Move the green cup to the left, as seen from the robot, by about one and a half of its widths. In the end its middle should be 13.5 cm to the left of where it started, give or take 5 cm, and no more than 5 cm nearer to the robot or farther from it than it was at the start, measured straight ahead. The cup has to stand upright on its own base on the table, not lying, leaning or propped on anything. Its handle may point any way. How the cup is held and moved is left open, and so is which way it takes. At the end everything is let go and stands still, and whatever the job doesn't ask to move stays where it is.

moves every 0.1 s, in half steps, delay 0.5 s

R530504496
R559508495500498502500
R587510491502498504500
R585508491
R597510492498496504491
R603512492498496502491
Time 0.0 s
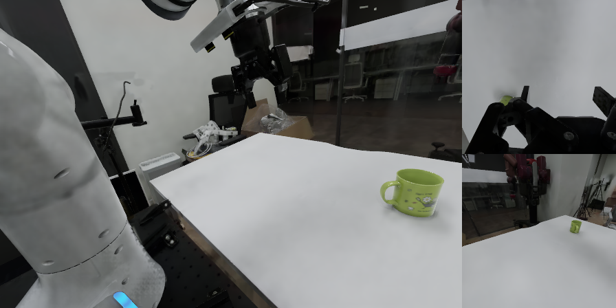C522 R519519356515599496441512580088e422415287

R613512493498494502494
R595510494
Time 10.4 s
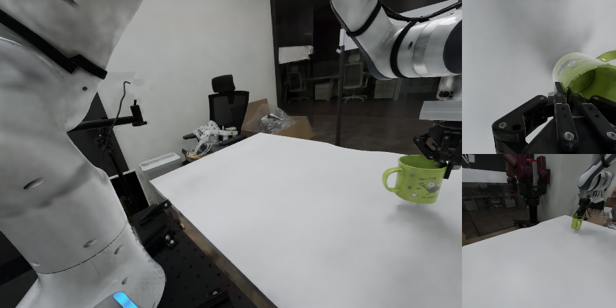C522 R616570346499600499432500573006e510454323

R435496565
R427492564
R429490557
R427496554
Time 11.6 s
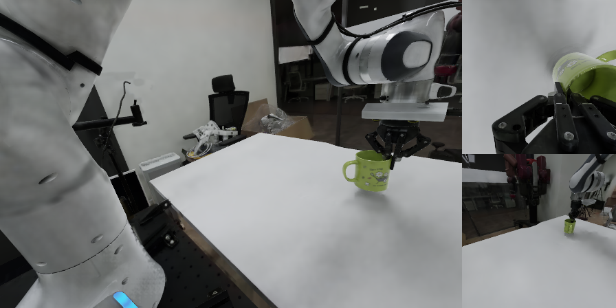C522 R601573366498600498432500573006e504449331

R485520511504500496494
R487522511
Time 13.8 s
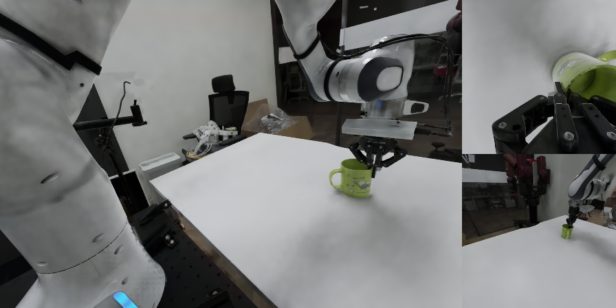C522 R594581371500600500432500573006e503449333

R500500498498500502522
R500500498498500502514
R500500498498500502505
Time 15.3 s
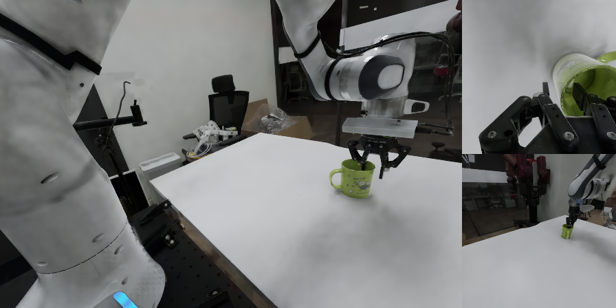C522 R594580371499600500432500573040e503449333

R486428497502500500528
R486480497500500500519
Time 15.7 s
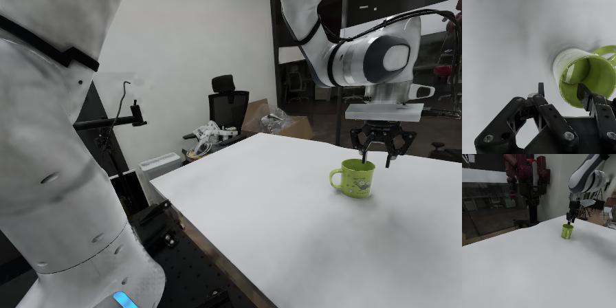C522 R596565371500600499432500573060e499443331

R488514499
R494508502
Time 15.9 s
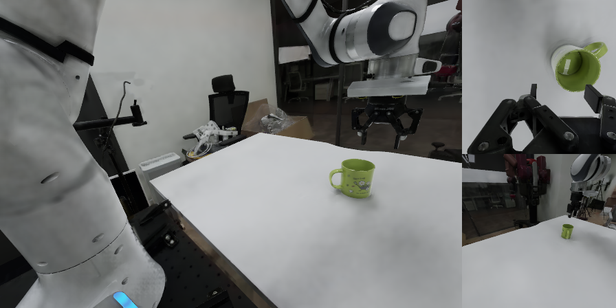C522 R596557371500600500432500573073e497439329

hold
hold
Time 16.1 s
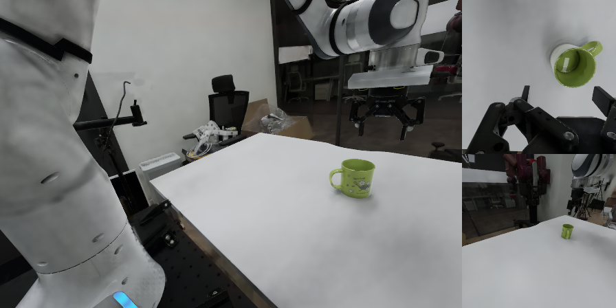C522 R596554371500600500432500573087e495438329

R502496502
R502496500
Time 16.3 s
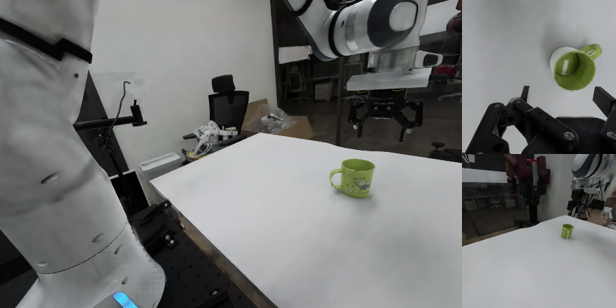C522 R594555371499600499432500573088e495438329

hold
hold
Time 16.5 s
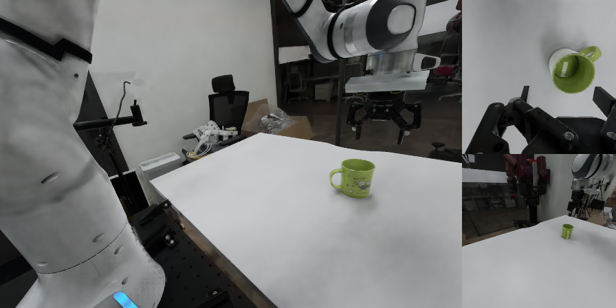C522 R594556371499600499432500573088e495438329

R498496500
R498498500
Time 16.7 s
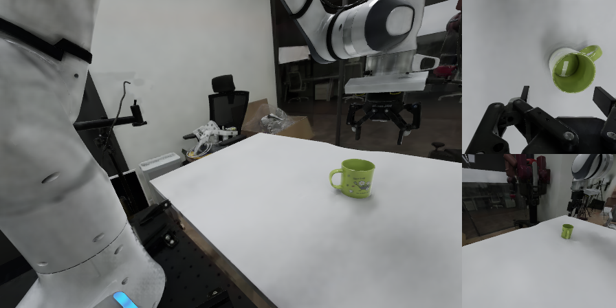C522 R594557371500600499432500573088e495438329

hold
hold
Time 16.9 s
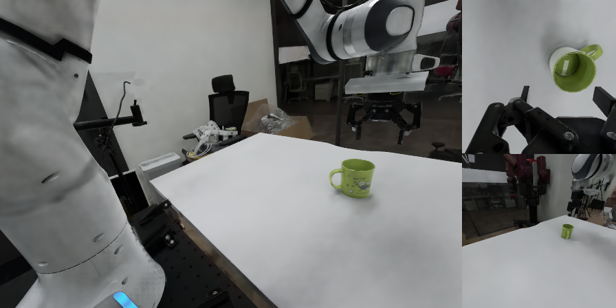C522 R594557371500600500432500573088e495438329

hold
hold
hold
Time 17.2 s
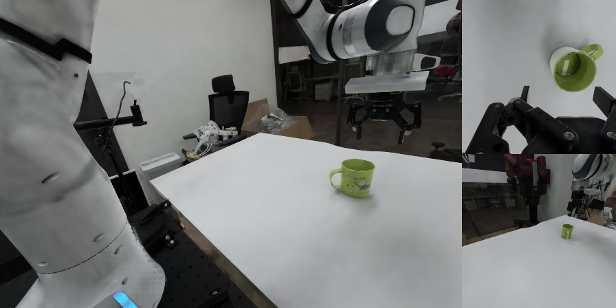C522 R594556371500600500432501573088e495438329

hold
hold
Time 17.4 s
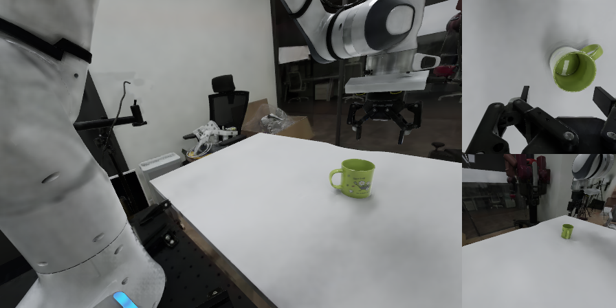C522 R594556371500600500432501573088e495438329

hold
hold
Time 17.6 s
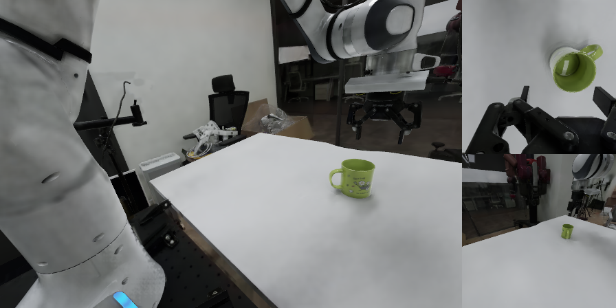C522 R594556371500600500432501573088e495437329

hold
hold
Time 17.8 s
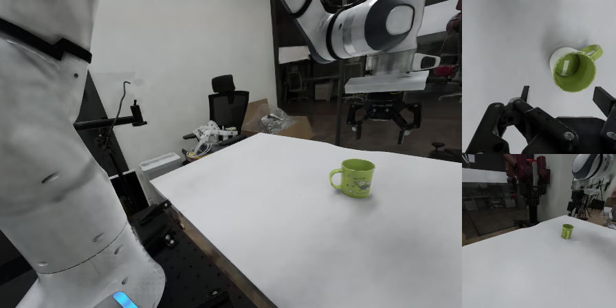C522 R594556371500600500432501573088e495437329

hold
hold
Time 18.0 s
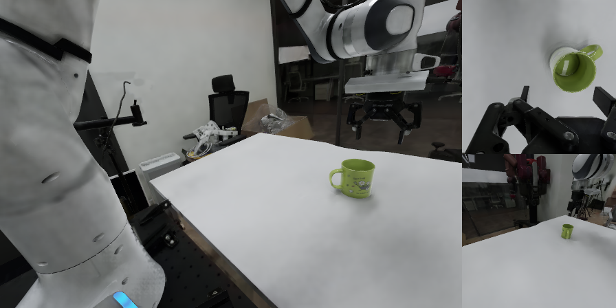C522 R594556371500600500432501573088e495437329

hold
hold
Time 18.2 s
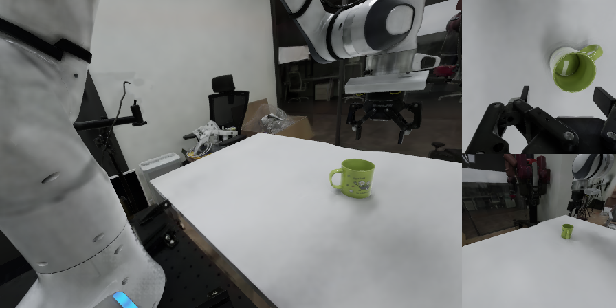C522 R594556371500600500432501573088e495437329

done
